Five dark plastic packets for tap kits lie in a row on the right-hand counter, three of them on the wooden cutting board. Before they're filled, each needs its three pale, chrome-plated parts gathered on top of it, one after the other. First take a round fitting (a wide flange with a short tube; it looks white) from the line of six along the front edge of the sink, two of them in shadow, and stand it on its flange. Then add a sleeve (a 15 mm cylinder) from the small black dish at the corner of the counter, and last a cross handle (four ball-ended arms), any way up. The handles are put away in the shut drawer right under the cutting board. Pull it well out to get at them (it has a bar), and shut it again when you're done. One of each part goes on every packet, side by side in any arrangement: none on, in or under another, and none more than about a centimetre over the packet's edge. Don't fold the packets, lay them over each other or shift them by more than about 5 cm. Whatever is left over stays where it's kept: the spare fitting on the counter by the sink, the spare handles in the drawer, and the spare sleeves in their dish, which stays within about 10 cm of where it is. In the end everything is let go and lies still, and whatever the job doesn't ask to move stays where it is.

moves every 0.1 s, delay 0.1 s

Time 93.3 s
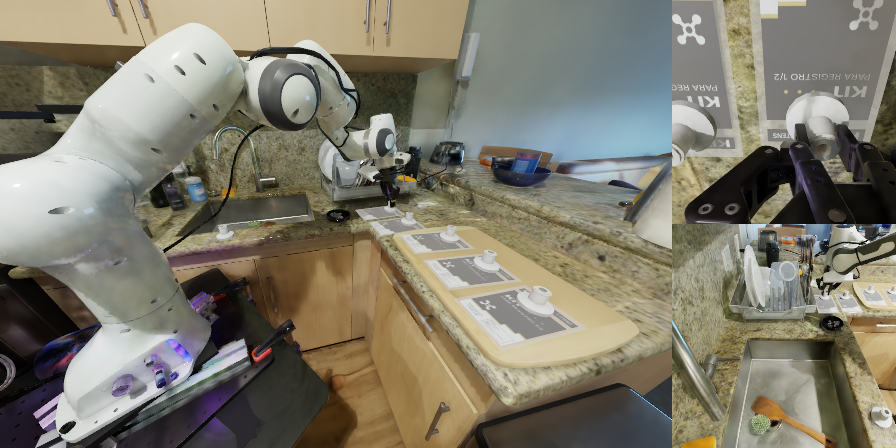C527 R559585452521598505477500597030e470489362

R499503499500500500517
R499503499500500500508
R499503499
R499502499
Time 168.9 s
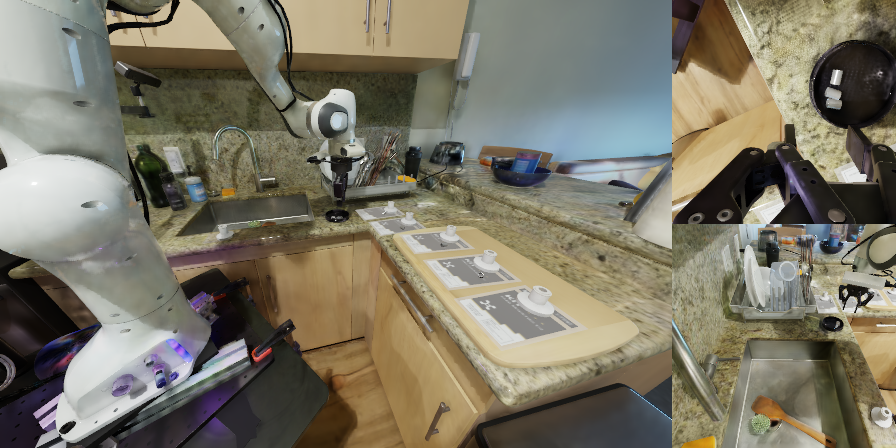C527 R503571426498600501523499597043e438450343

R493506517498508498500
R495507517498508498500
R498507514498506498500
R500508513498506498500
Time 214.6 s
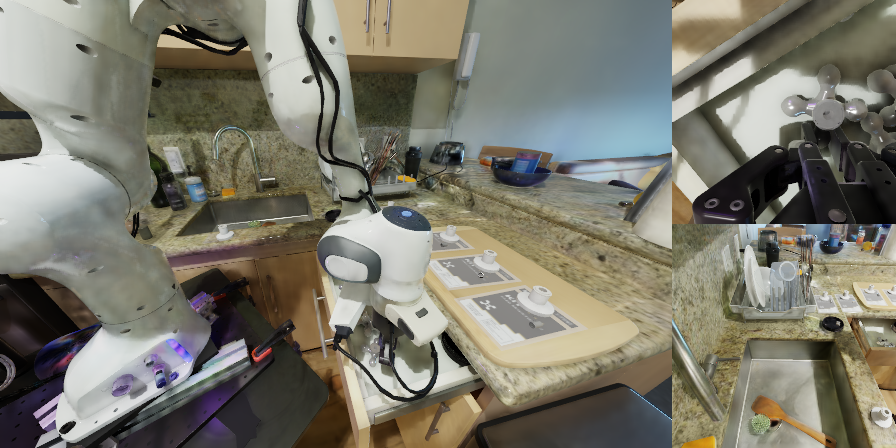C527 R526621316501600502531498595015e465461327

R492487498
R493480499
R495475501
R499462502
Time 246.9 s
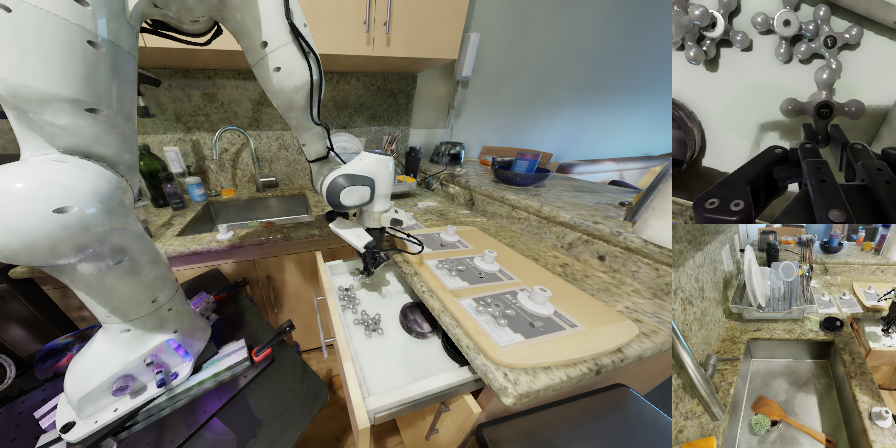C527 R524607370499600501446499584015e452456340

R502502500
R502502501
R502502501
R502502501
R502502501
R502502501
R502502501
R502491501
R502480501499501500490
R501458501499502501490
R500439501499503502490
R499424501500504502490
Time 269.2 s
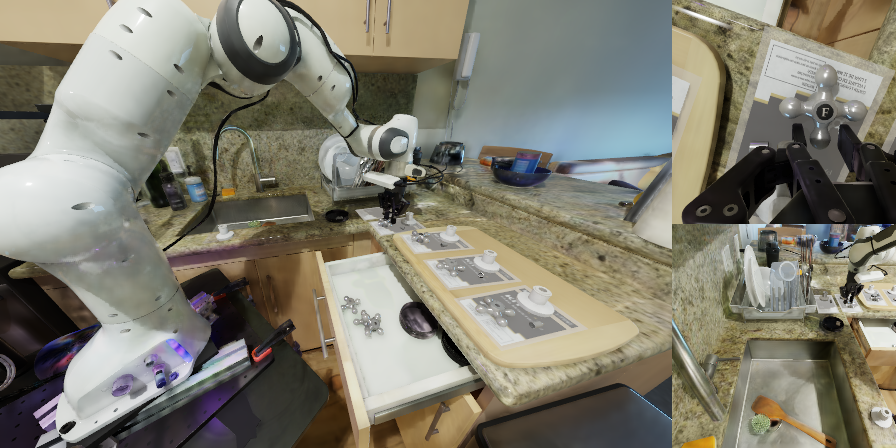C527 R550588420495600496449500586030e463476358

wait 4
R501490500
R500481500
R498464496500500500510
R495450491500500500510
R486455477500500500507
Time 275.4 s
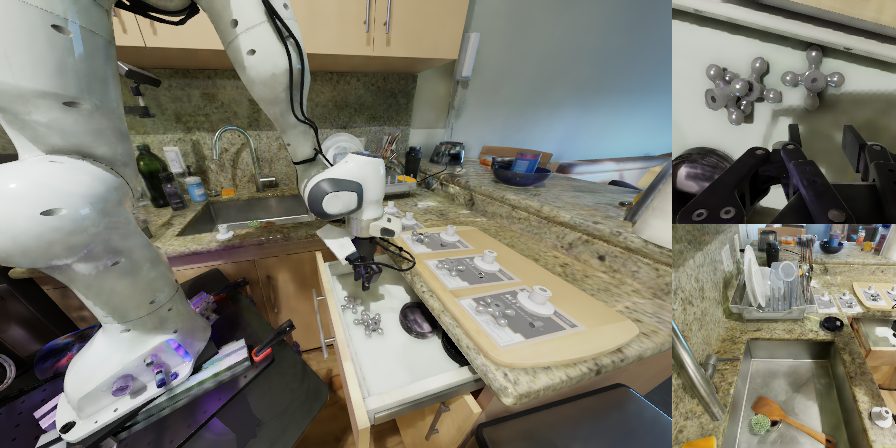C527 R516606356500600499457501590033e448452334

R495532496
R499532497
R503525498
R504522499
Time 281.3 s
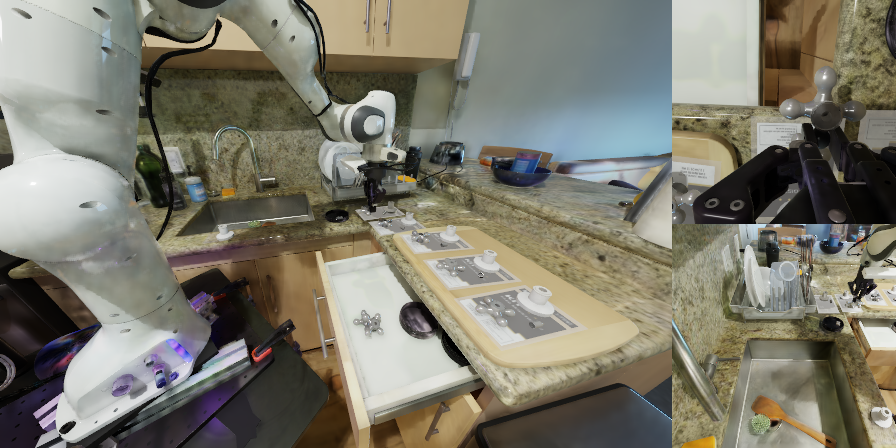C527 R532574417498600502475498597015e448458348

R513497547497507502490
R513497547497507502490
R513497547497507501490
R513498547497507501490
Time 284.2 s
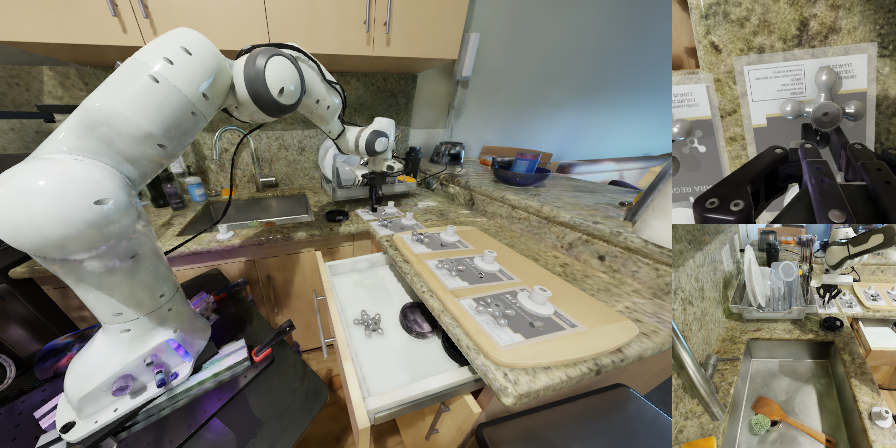C527 R540590449495600500486499599015e462487369

R501498496
R500498498
R499498499
R499498499
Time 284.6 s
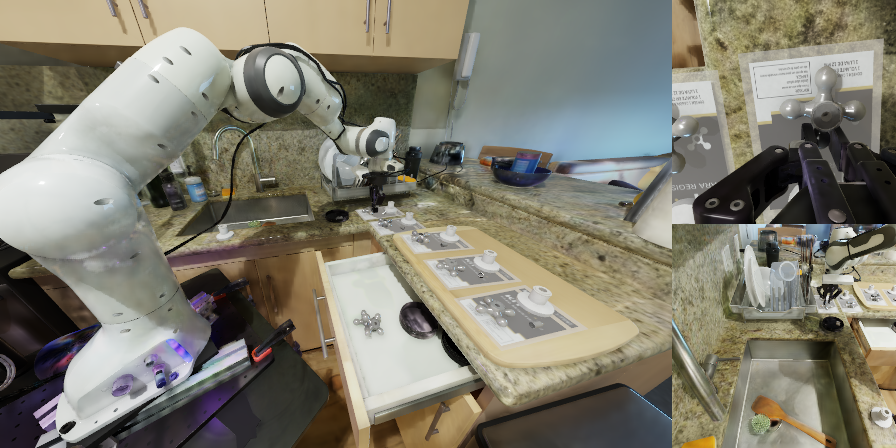C527 R541590449496600499486500599015e462487369

R499498500
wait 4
R499500500
R499501500
R499502500500500500515
R499502500500500500515
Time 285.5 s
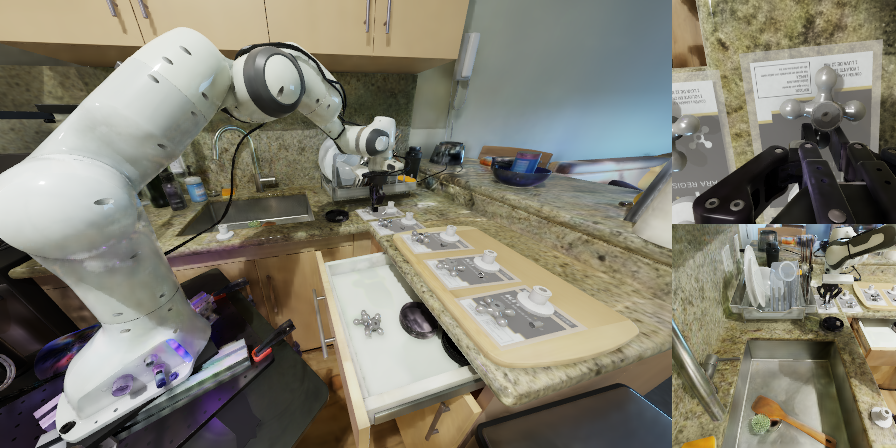C527 R541589449496600499486501599015e462487369

R499502499500500500515
R499502499500500500507
hold
hold
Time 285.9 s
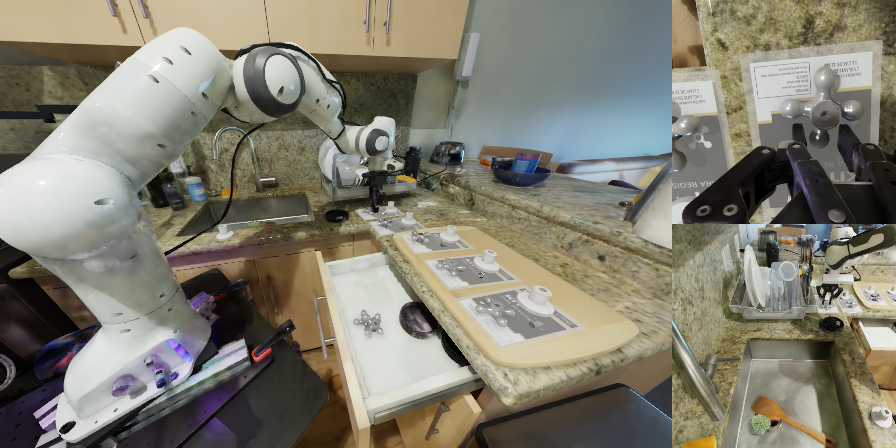C527 R541589449496600499486501599030e462487369

hold
hold
hold
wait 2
R501490501
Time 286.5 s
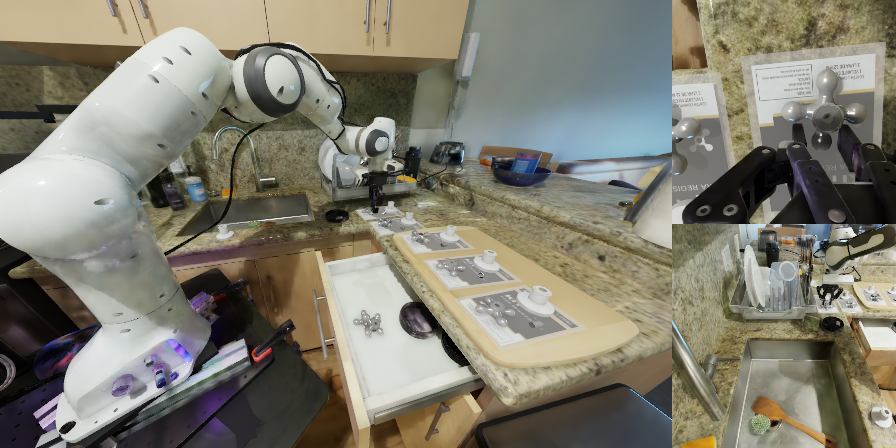C527 R540590448495600498486501599030e462487369

R501480501
R500461501
R499446499
R492447487500500501470
R485455476500500501470
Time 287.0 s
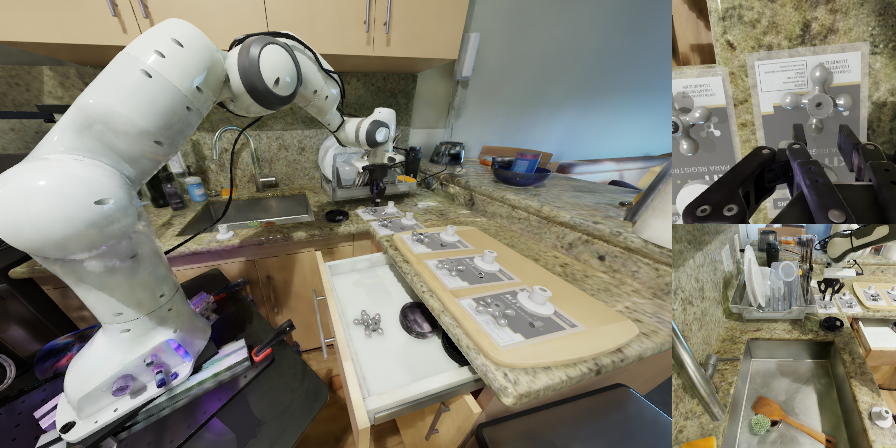C527 R541583449496600499485500599030e461484368

R486474476500500501474
R481489466499500501483
R478497461499499501493
R477501457
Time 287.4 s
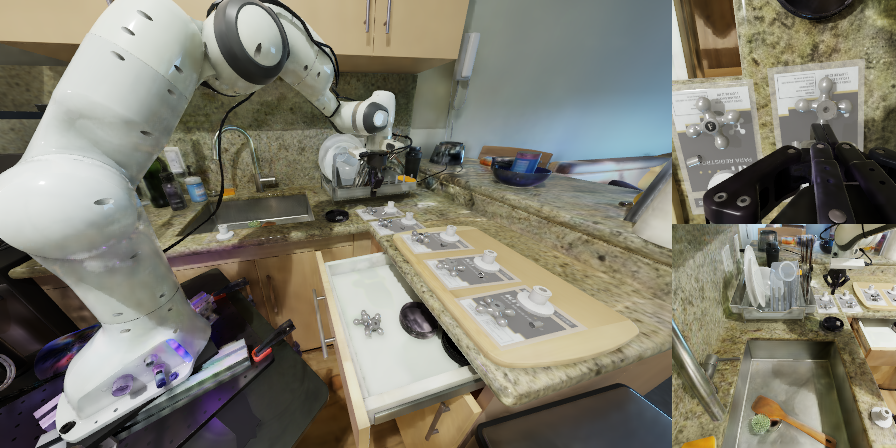C527 R537571444496600499486500599000e457475363

R475500453
R474498452
R474496452502497500500
R473496452502497499500
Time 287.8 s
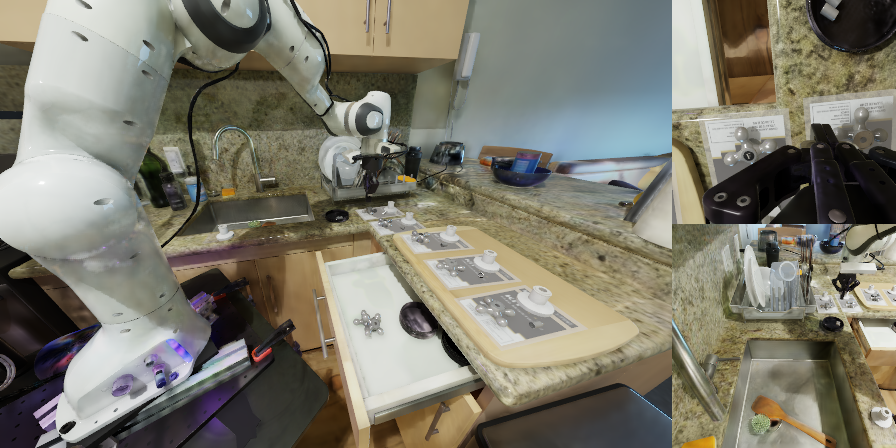C527 R530572431495600497487502599000e451464356

R474496452502496499500
R475496453502496499500
R475496454503496499500
R476497454503497499500
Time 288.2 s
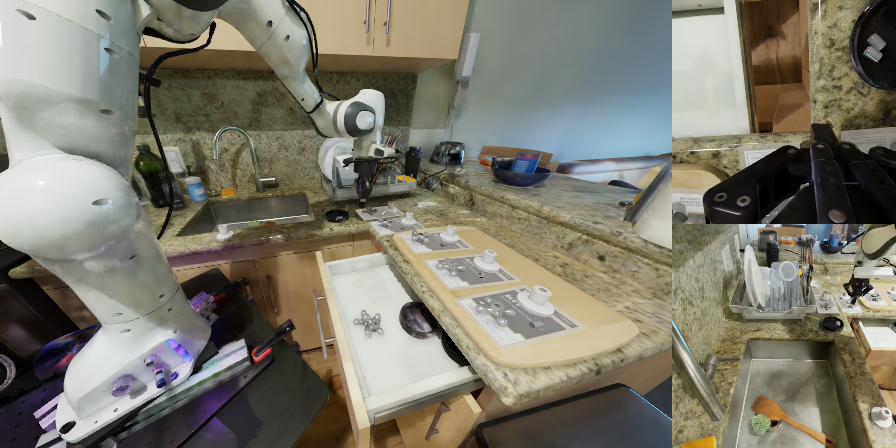C527 R522572418494600497485502599000e445456348

R477497455503497499500
R478499456502497498500
R479500456502497498500
R480501458502497498500
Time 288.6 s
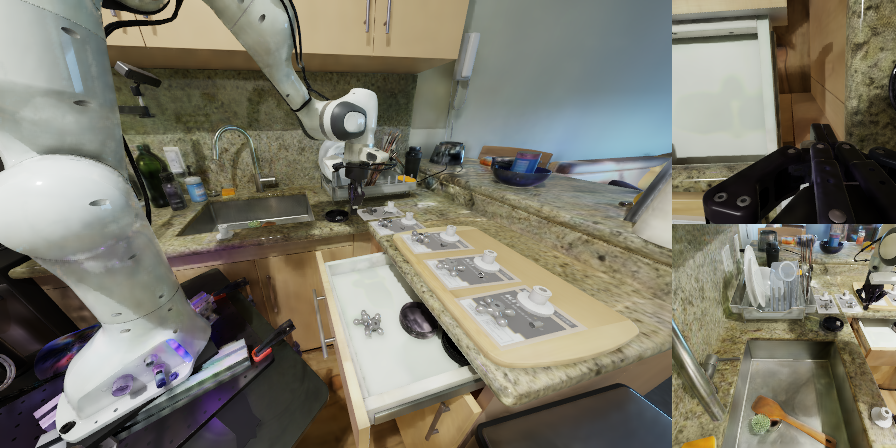C527 R513573405494600497484502599000e438449340

R481502458503497498500
R482503458503497498500
R483503459503497498500
R483504460503497498500
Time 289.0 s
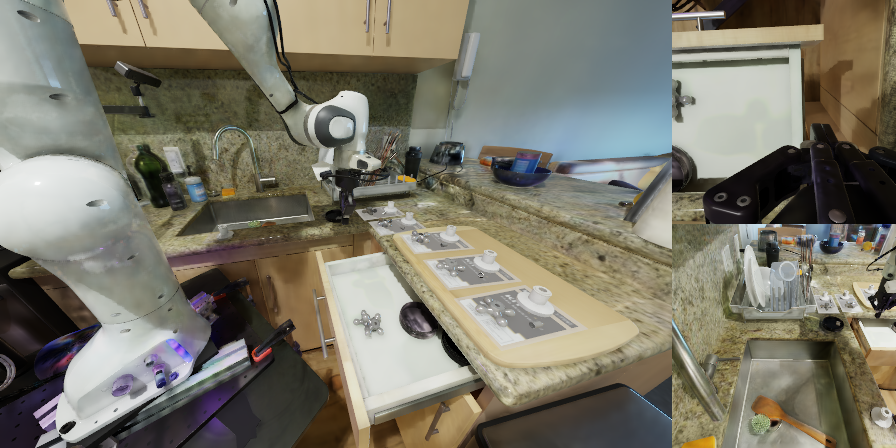C527 R506576394493600497483502599000e433446333

R483505461503497498500
R484506462503497498500
R485506461503497498500
R486506461503497498500
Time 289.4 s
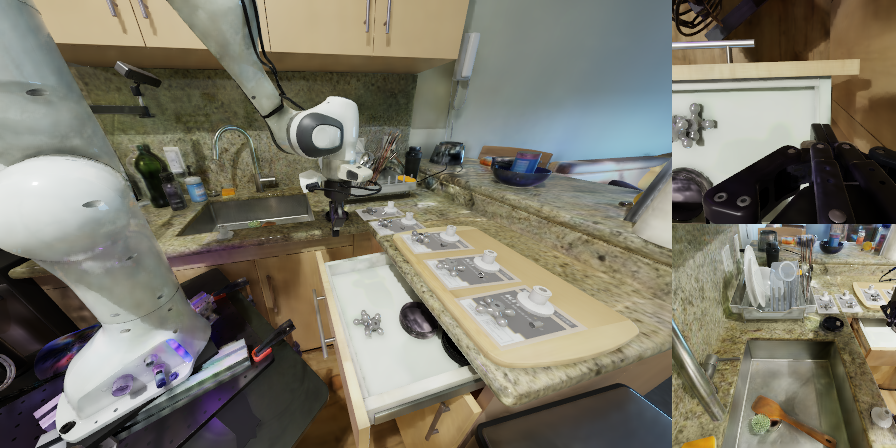C527 R498580380493600497482502598000e427443326

R487506461503497497500
R487506461503497497500
R487505461503498497500
R487505462503498497500
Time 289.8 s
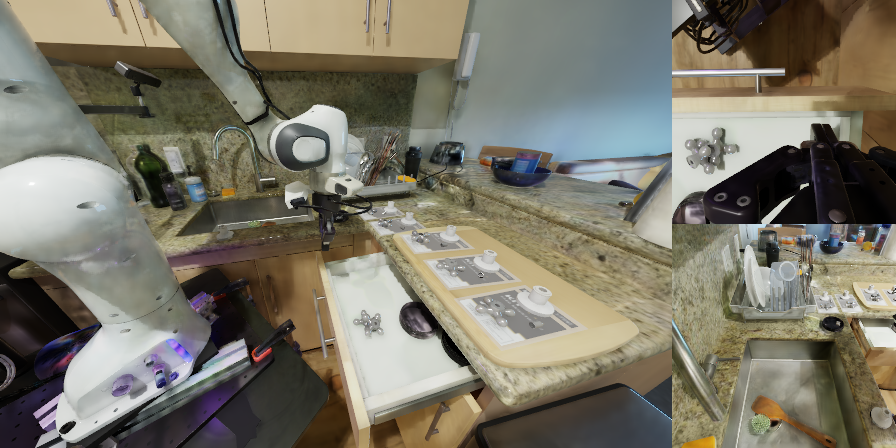C527 R490585368493600497480502598000e422442320

R488505462503498497500
R488505462503498497500
R489505463503498497500
R490506463503498497500
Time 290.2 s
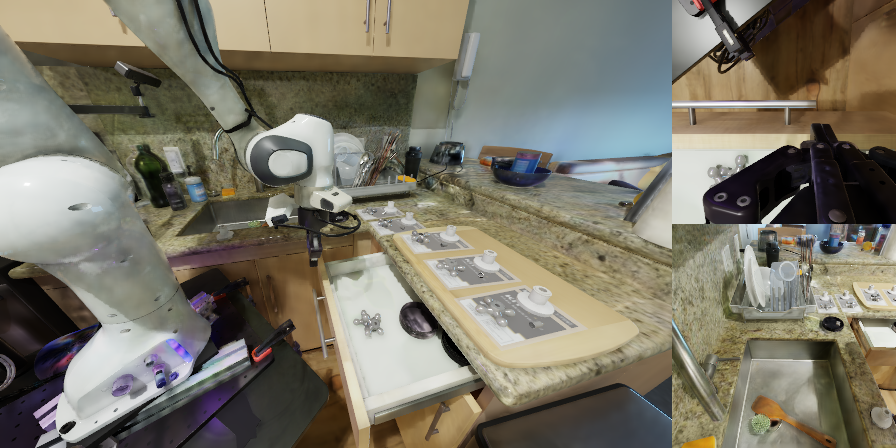C527 R483589356492600496479502598000e417441314

R491507464503498497500
R494514468503498497500
R497521472503498497500
R504531481502498497500
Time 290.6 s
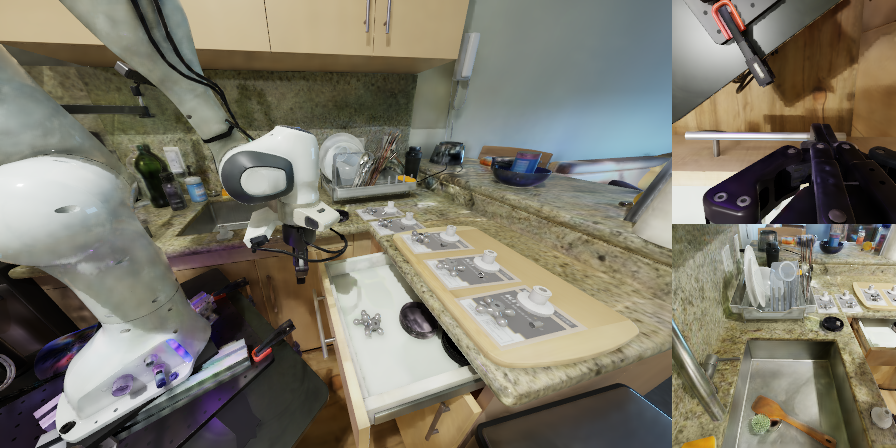C527 R476594346493600497478501598000e414441311

R508537488
R508534491
R509534493
R511532496
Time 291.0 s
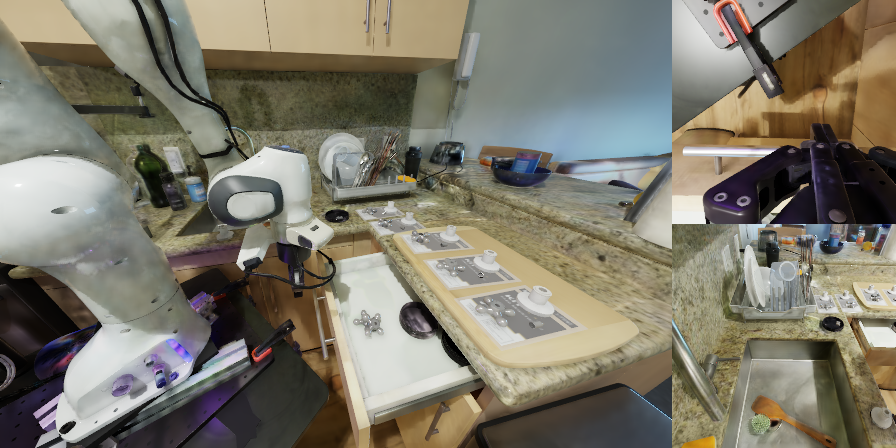C527 R474601342495600499477500597000e421441315

R513529498
R515526499
R518520500
R520516502
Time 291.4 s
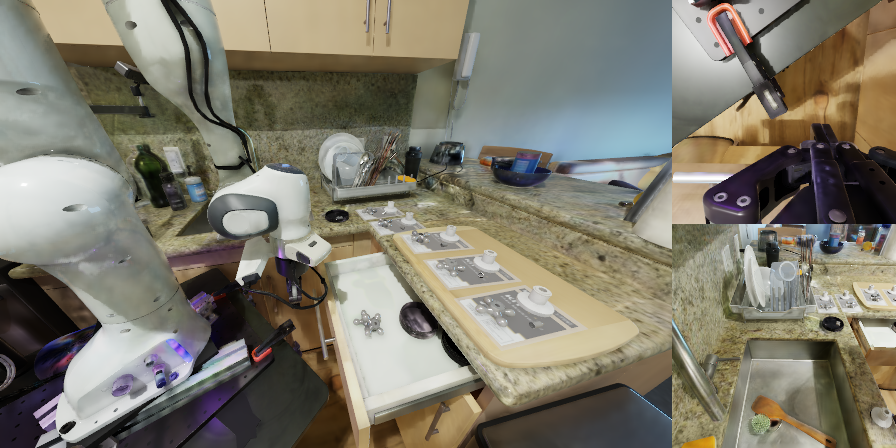C527 R472608341494600499477499597000e429443323

R521514504
R521513504
R521513503
R521514502
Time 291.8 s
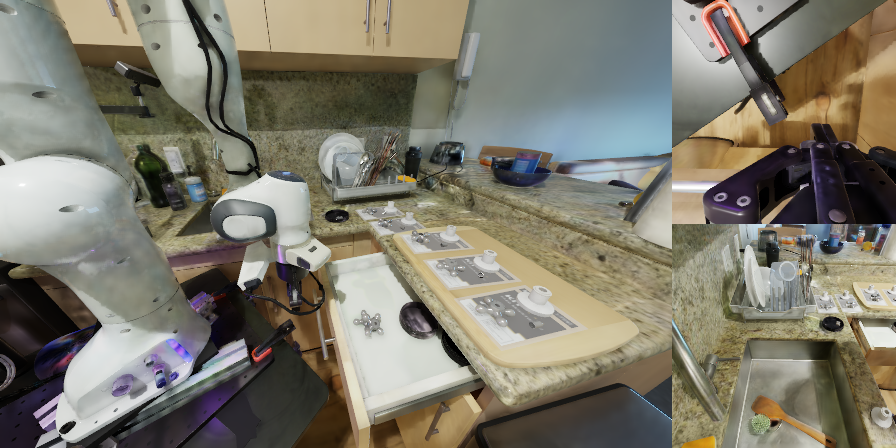C527 R472612341494600498477500597000e434445328

R521513502
R520510503
R520507503
R520505504
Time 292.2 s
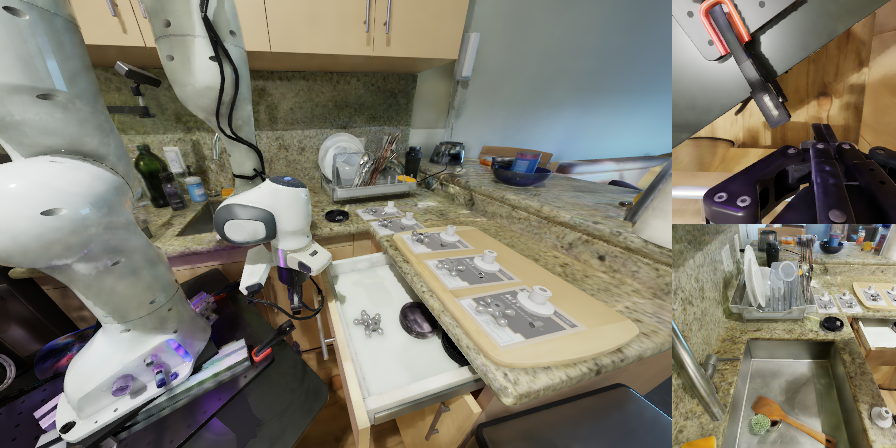C527 R472614341494600498476501597000e438447331

R520504504
R519503505
R516503504
R511503502
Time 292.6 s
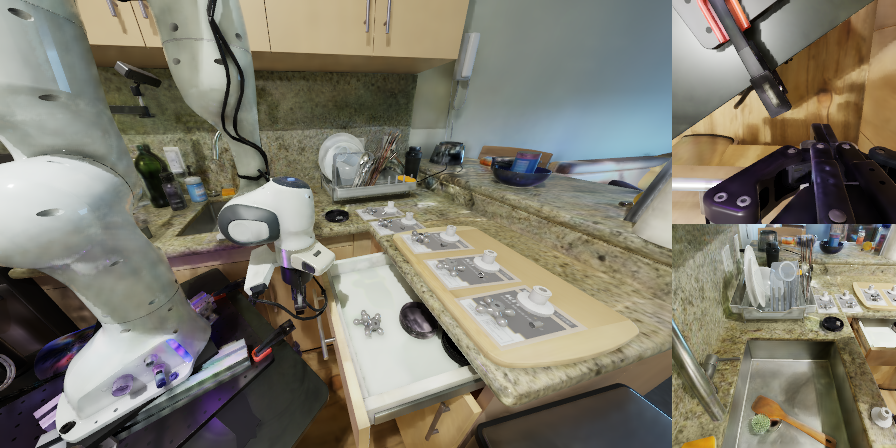C527 R475615341495600498476500597000e440447331

R505503501
hold
hold
R498498500
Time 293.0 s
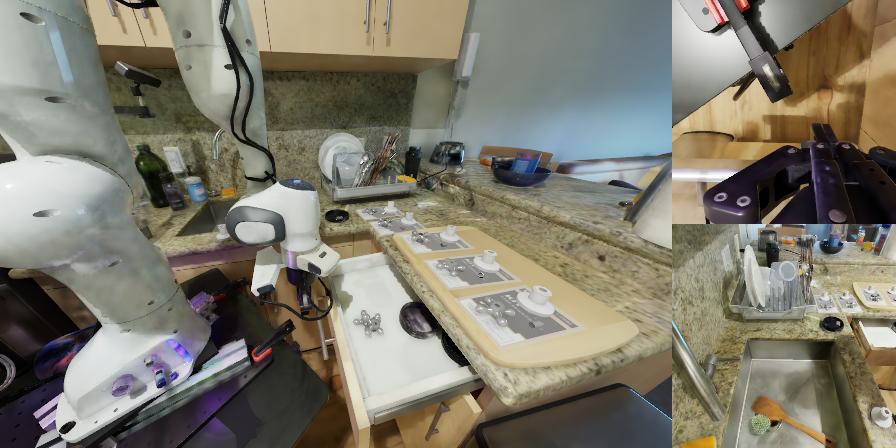C527 R477616342495600498476500597000e442449332

R499498500
R499497500
R499497500
R499497500
R499497500
R499497500
R499498500
R503498501
R508498501
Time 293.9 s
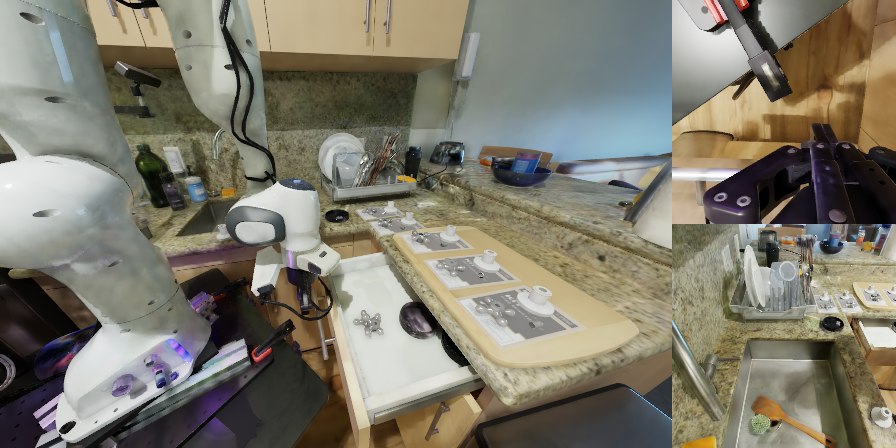C527 R478616342495600498476500597000e442449332

R512499503
R515500505
R521501508501500499500
R526502509501500498500
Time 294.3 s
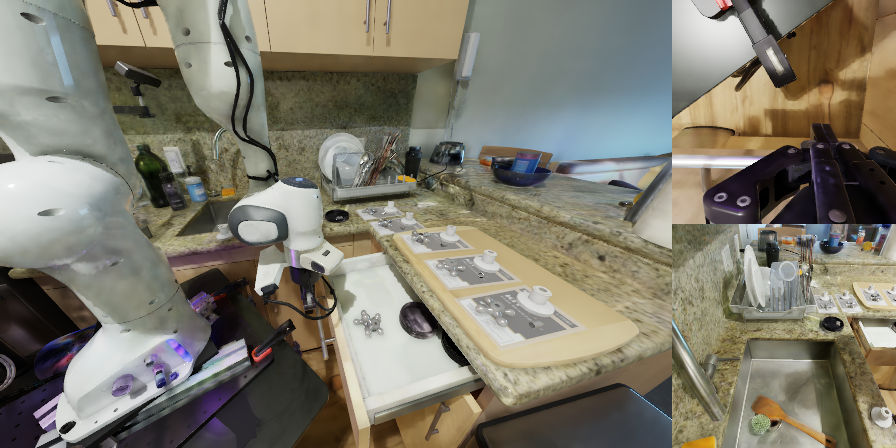C527 R481615342497600499477500597000e442448332

R533504510501500495500
R544505512502500491500
R554506514503500488500
R559507515503500487500
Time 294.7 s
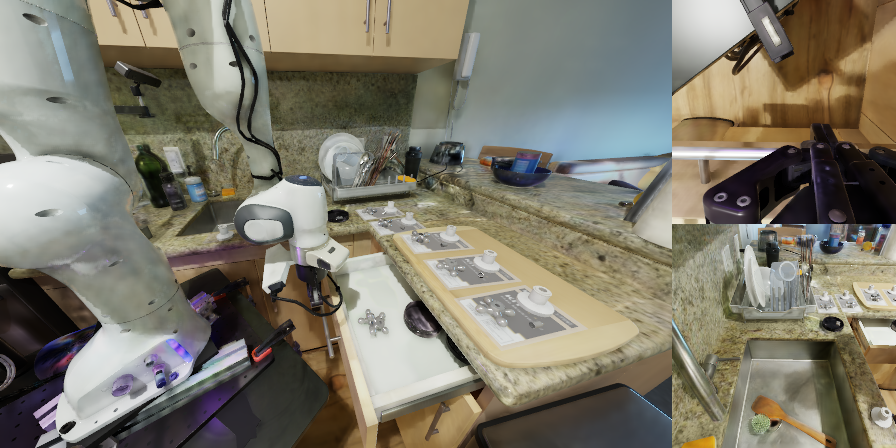C527 R486614344501600500477500597000e443449332

R561508515503500487500
R561509515503500487500
R560509515503499487500
R559509515503499487500
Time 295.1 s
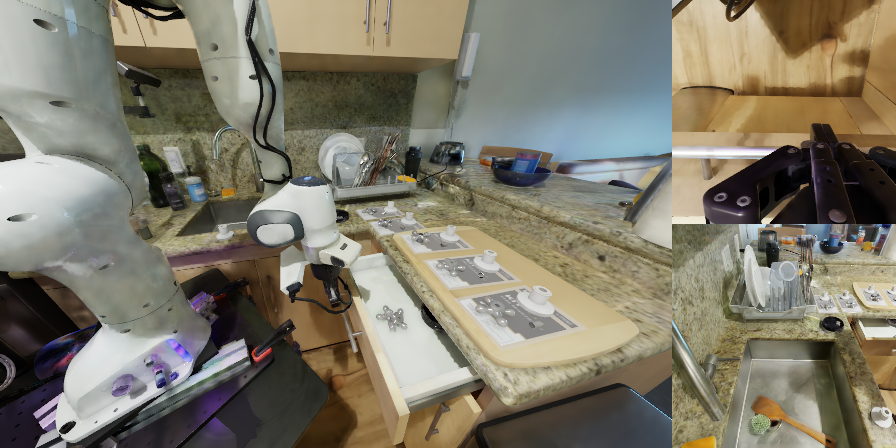C527 R499614347513599503477501597000e449452333

R559510515503499487500
R559510515504499487500
R559510515504499487500
R559510515504499487500
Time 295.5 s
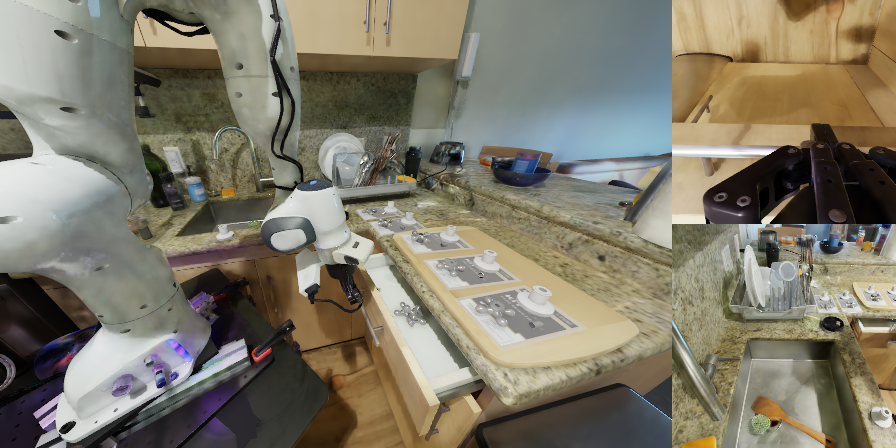C527 R512615349525597505477501597000e456457334

R558510516504500487500
R558510516504500487500
R554511516504500488500
R550511515504500489500
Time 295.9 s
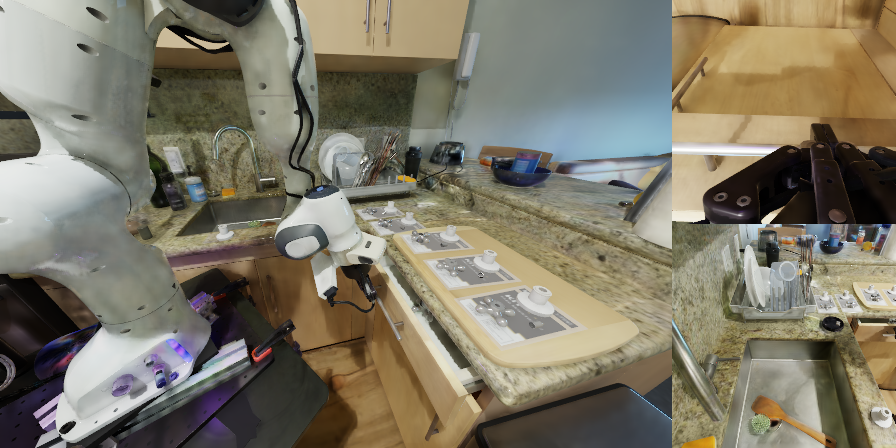C527 R526615352537593507477502597000e463462334

R539511513504500492500
R532510511503500495500
R527510510503500497500
R525510510502500498500
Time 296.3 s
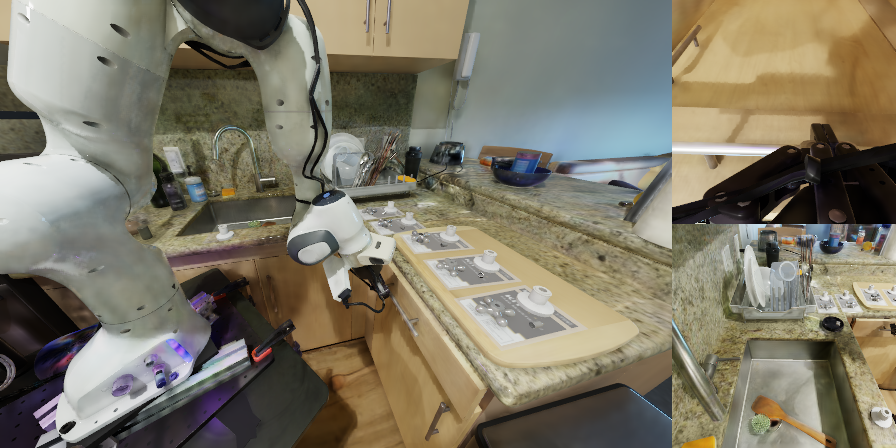C527 R535615354544590509477502597000e468466335

R524509510
R521509509
R520509509
R519509508
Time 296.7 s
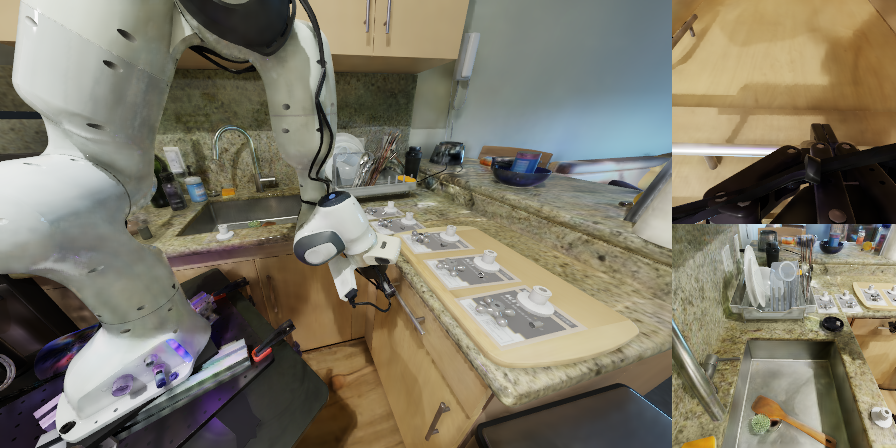C527 R539615355545589509477502597000e469468335

R518509508
R518509508
R518509508
R517509508
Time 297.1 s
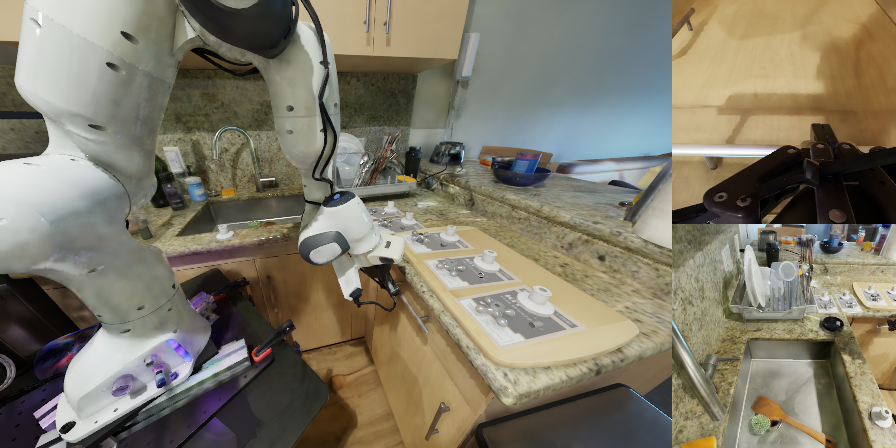C527 R542615356545589509478501597000e470468335

R514509507
R511509507
R509509506
R508509506
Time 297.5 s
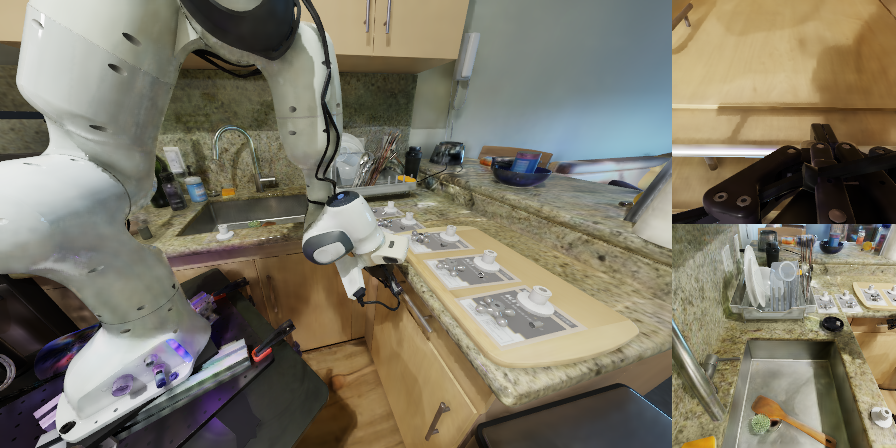C527 R544616356546589510478501598000e470469335

R508509506
R507509505
R506507504
R505503502
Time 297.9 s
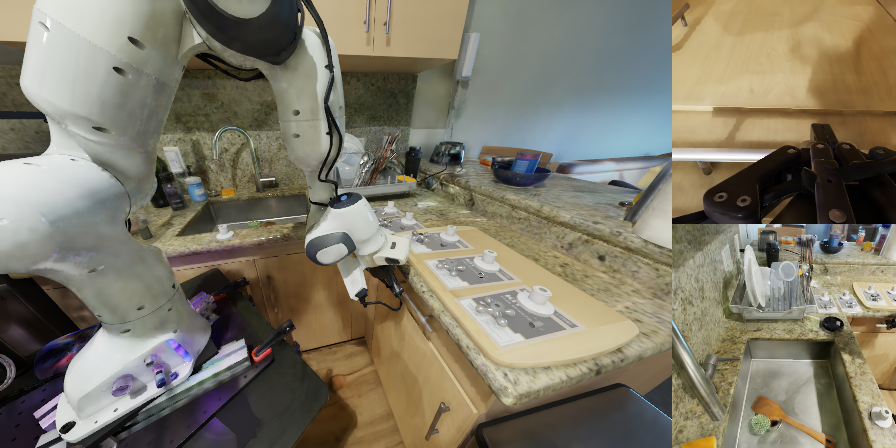C527 R544617357545589510477501597000e471470335

R503500501
R502497500
R502496500
R502496500
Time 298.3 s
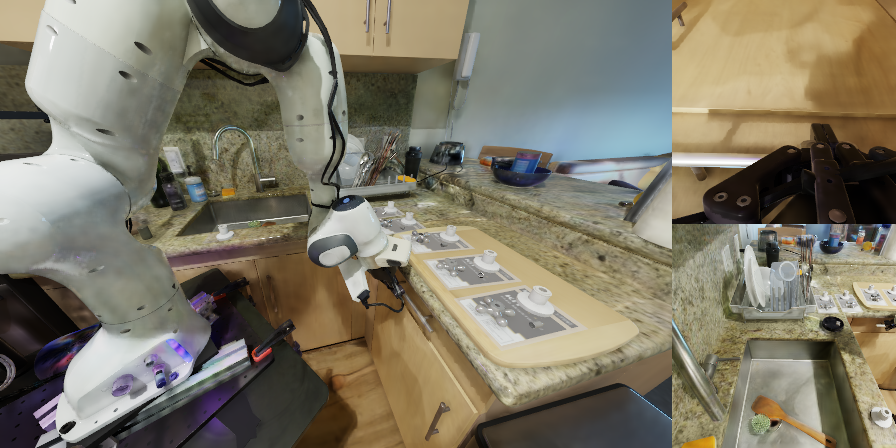C527 R545619358544589510476501597000e472471336

R502496500
R502496500
R502496500
R502496500
R501496500
R501496500
R492493498
R482491496
R478474496500501502500
R474458498500501505500
R476442501499501509500
R480430503498502511500
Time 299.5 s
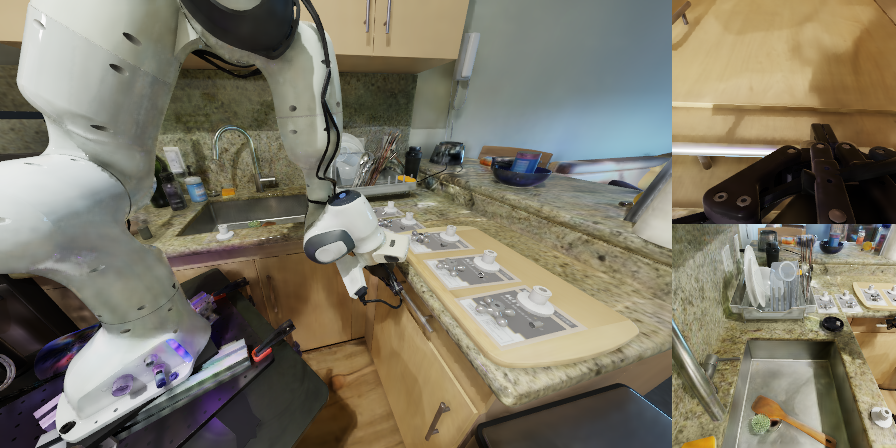C527 R544613357545589510476501597000e467467336

R479432506498501514540
R483444509499501510540
R493441514501501509540
R503443517500502510540
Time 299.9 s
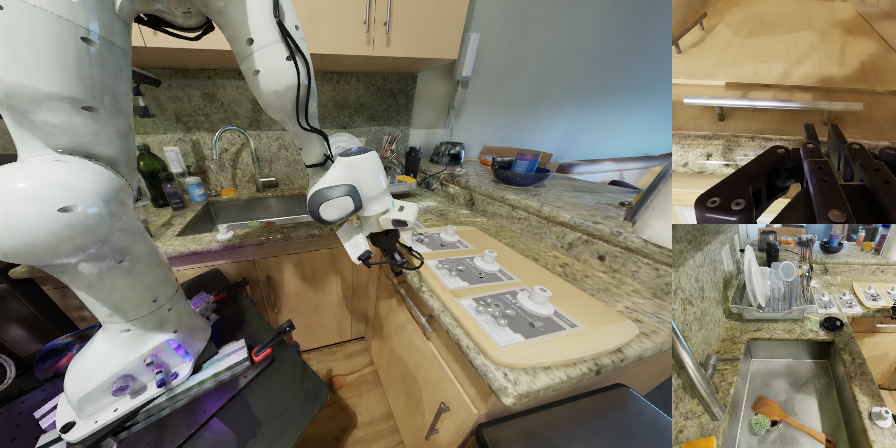C527 R542597358536593506475503597012e450454339

R512441520499502512540
R511445523497502516540
R510449523496502517540
R511452523495502517535
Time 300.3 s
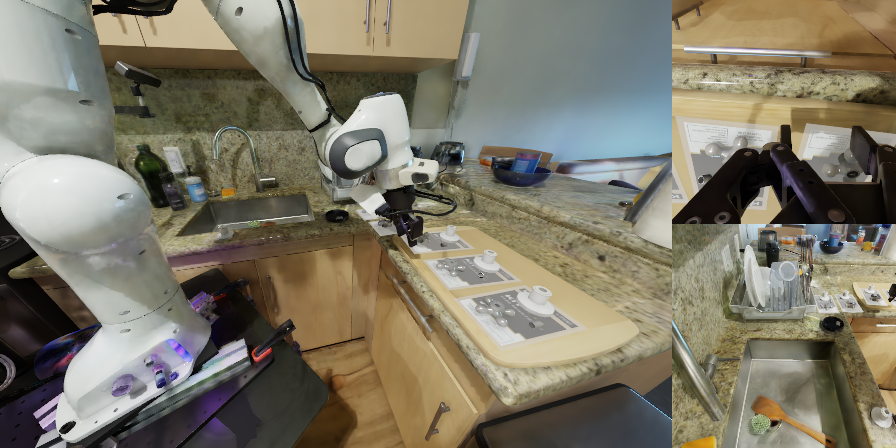C527 R549573367529596508475500597054e439448335

R513454524495502517526
R515455525494502517517
R517456526493502517507
R518463525493502517500
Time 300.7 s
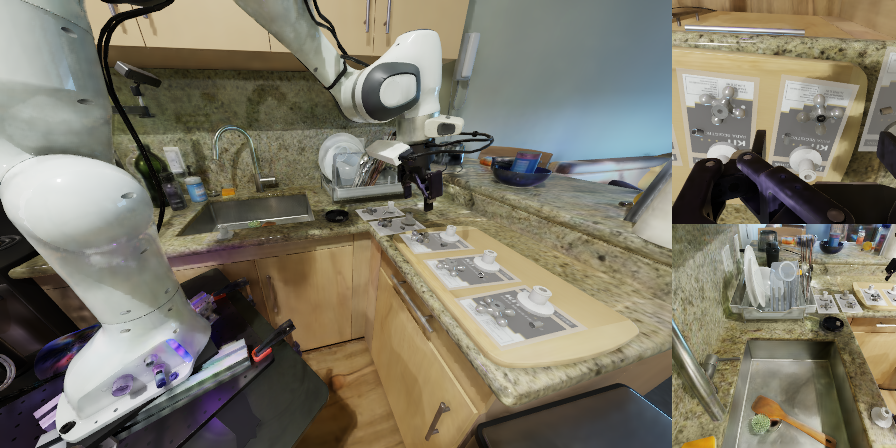C527 R555552375517598506474498597085e439448335

R519470524494503516500
R515485522495503514500
R511496519496502513500
R504510514497502511500
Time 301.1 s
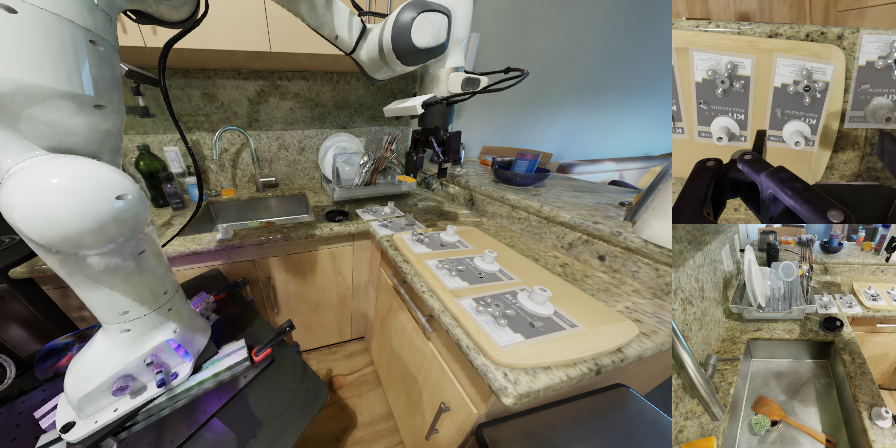C527 R561537380509600503475500597085e443451340

R499518510498502509500
R494523507499501508500
R491523505500501508500
R488522505500501508500
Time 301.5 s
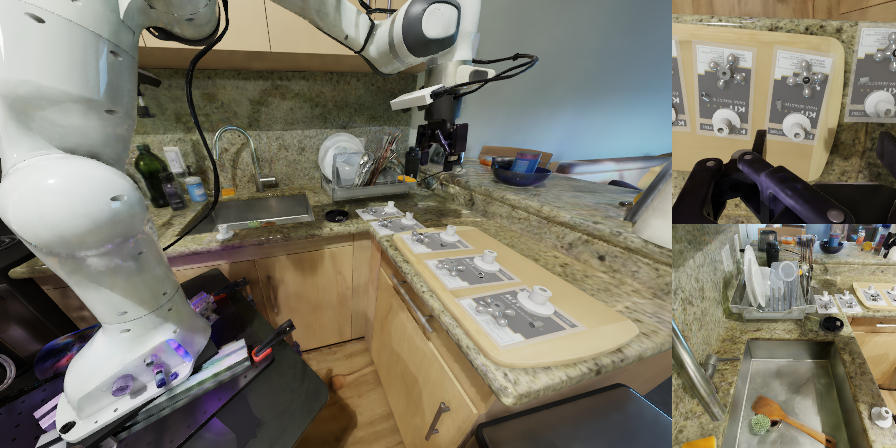C527 R565534382507600499476502597085e448455344

R488521505500501508500
R491519504500501506500
R495513503500501504500
R497506501
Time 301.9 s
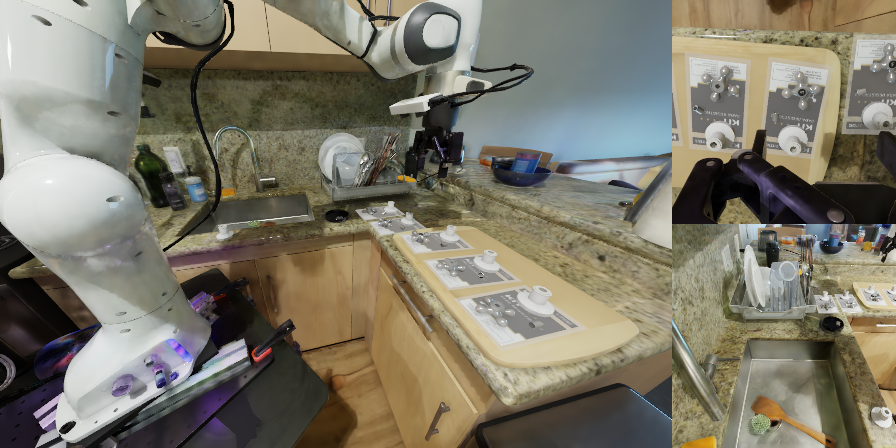C527 R563538383501600499476501597085e449456345

hold
R499497500
R499497500
R499498500
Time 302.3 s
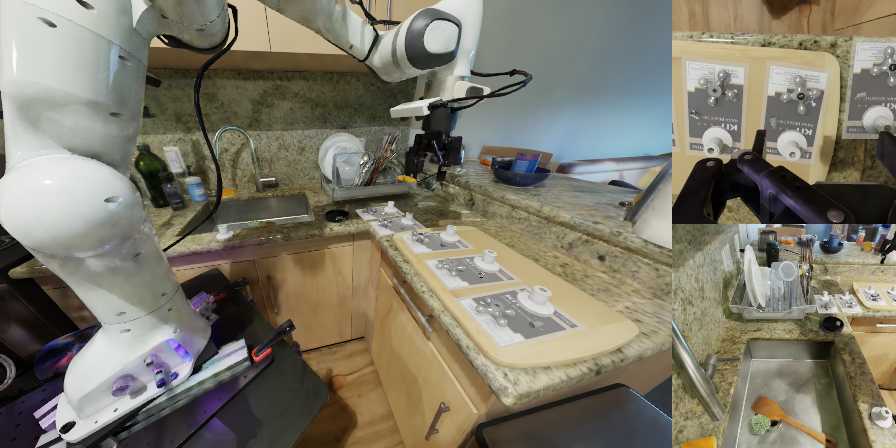C527 R563539384500600499476501597085e450457346

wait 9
R498500499
R498501499
R498501499
R498501499
hold
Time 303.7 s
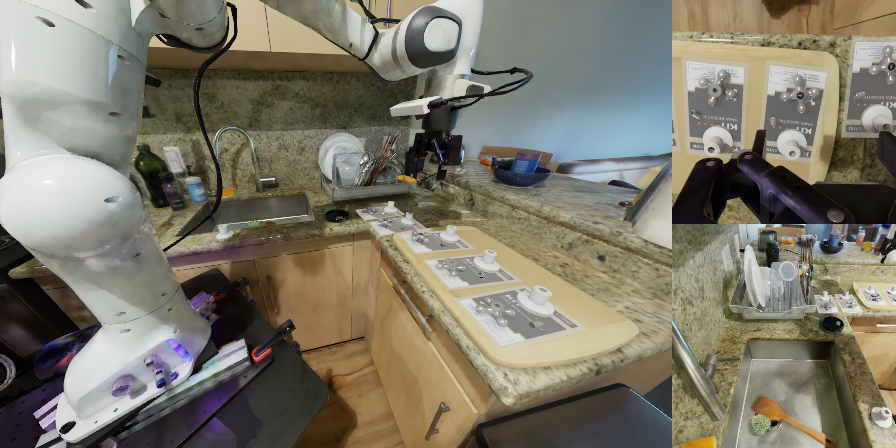C527 R563539384500600500477500597085e450457345

hold
hold
hold
hold
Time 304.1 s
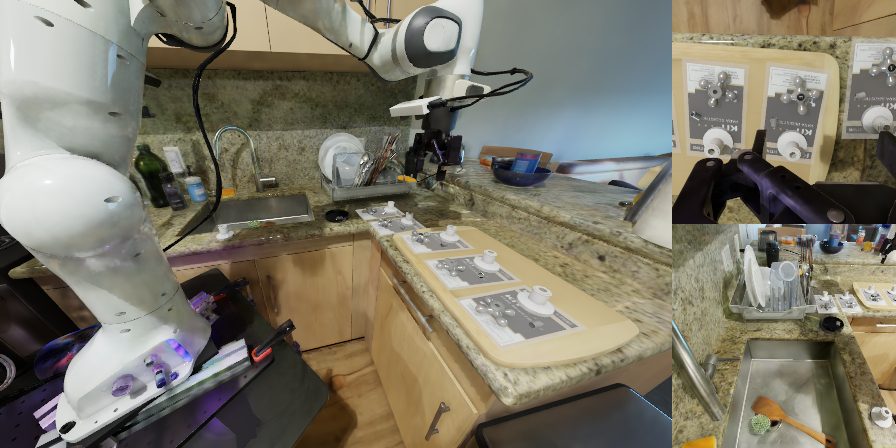C527 R562539383499600500477500597085e450457345

done
